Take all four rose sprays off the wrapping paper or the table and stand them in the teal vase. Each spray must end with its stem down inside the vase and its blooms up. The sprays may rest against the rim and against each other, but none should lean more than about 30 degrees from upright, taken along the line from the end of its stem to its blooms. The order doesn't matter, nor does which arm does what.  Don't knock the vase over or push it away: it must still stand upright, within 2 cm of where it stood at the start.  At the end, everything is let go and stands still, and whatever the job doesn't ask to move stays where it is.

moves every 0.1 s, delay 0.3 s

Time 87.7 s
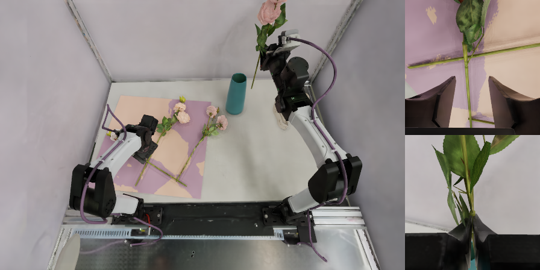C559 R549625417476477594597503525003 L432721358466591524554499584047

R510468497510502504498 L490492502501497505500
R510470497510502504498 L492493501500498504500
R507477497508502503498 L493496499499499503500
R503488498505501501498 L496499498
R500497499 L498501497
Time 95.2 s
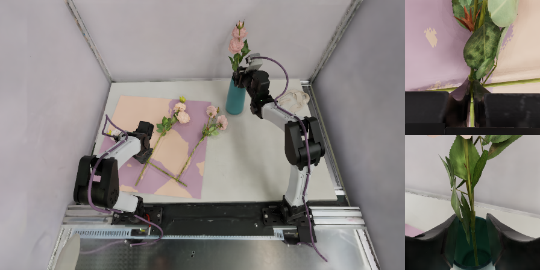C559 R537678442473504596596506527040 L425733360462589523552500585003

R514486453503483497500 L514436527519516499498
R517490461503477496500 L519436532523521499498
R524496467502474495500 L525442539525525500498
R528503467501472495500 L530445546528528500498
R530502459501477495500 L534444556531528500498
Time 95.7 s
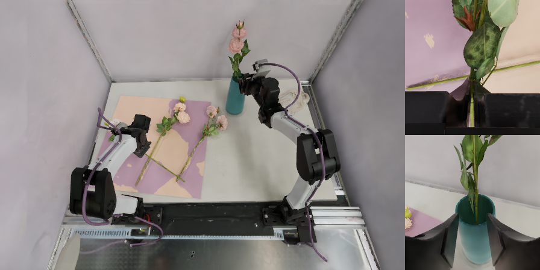C559 R542673427466503594594506534040 L426719364464587535558491581003

R532498452502482496500 L537441562534528500498
R524496450503488497500 L540437565537528500498
R518495454504492498500 L543432567539527501498
R508499469503494498500 L545429566540526501498
R502505482501495498500 L546428564540525502498
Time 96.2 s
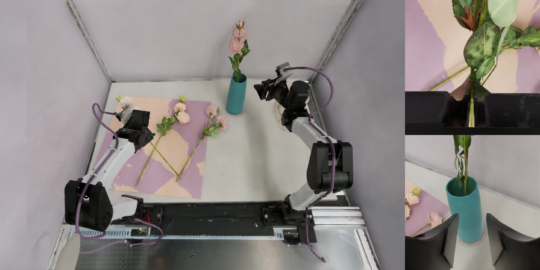C559 R557672416449503586586504551040 L434707377479575563579475556003

R500507493501497498500 L548426561540524502498
R500508495500498498500 L549422559541523502498
R501508496 L551413555543523502498
R501508496 L553406552545522501498
R501507496 L554400546546520501498
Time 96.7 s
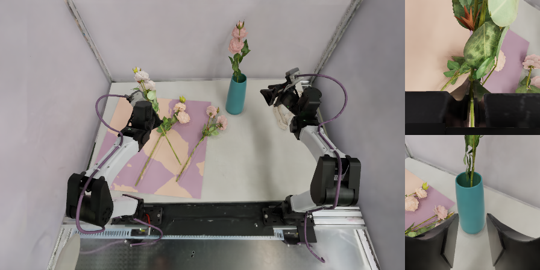C559 R560669407446501584584502554040 L447694396498549587591464522003

R501503498 L556397540547519500498
R501499499 L557394533546518499498
R500496500 L557392527546517498498
R500496500 L557389519545516497498
R500497500 L558388512544515495498
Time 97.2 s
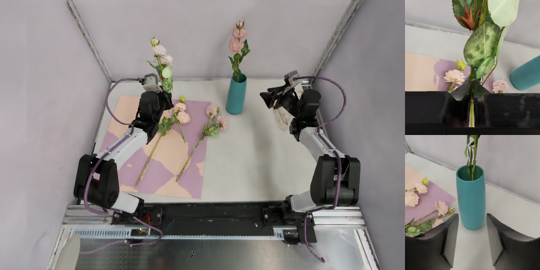C559 R560672406444503583583502555040 L463676413518515597593466488003

R500498500 L558388504541514494498
L558388498539514492498
L554394492536513491498
L550399487532512490498
L540415483526510491498
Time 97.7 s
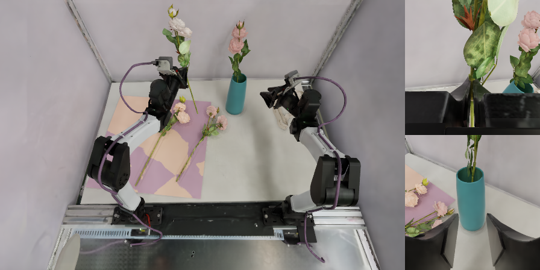C559 R560671406444502583583500556040 L482650423533478592589474462003

L532428481521508492498
L520448481516506494498
L512462484512505495498
L507473486509504497498
L506476487508503497498
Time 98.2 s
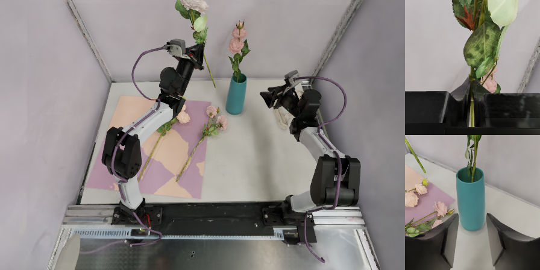C559 R560671406444502583583500556040 L498625424539452579582479447003

L506476486508503497498
L506475486508503497498
L505477487508503497498
L504482490506503498498
L502490494504502499498
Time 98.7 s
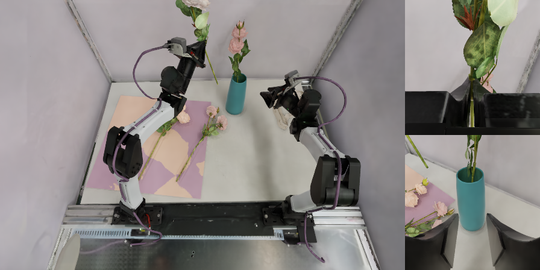C559 R560671406444502583583500556040 L499623423539449577581480445003

L500498498
hold
L500503501
L500503502
L500503502
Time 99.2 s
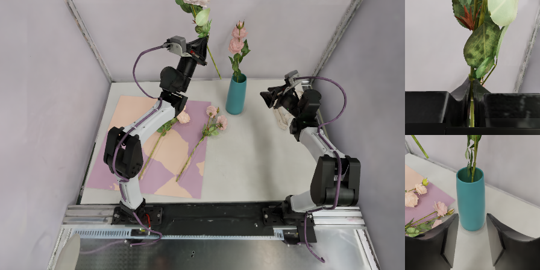C559 R560671406444502583583500556040 L500617420540442571579482441003

L499503502
L500503502
L500503502
L500503502
L500503502
L500503502
L500503502
L499502501
L500502501
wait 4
L506500504
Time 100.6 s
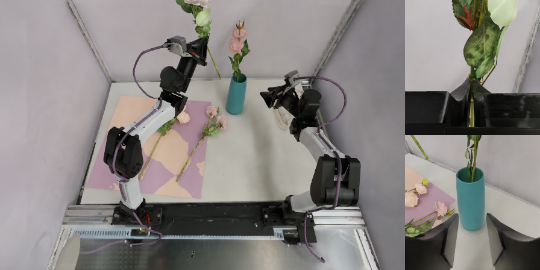C559 R560671406444502583583500556040 L500617420540443572579482441003

L512499507500501499498
L524500514501503498498
L535501518501504498498
L540506520500505498498
L540510519499505498498
L533515517498504499498
L527518515497503499498
L522523514496502500498
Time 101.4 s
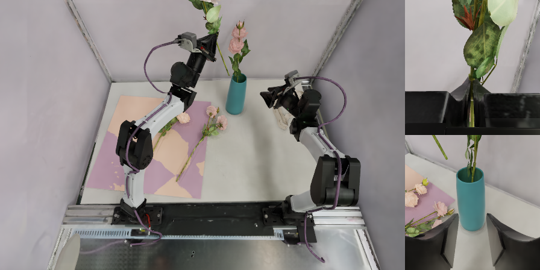C559 R560671406444502583583500556040 L511618426542442569577482438003

L520527513495502501498
L520533512495502502498
L520537512494502502498
L521540511494502502498
L521541510494501502498
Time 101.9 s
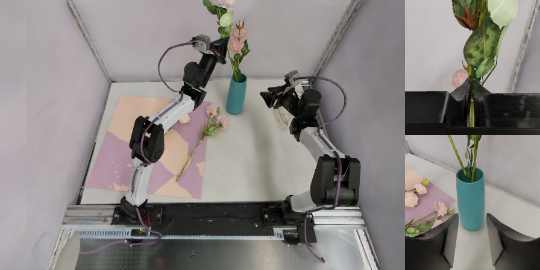C559 R560671406444502583583500556040 L520629433546446570575482437003

L519542508495501502498
L518541507496501502498
L515540506496501501498
L513541506497500501498
L511539504498500501498
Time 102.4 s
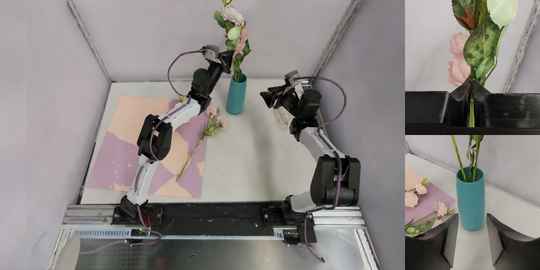C559 R560671406444502583583500556040 L528647437550455574575481437003

L510536502499500500498
L508532500499500500498
L507530498
L505524498
L503520498
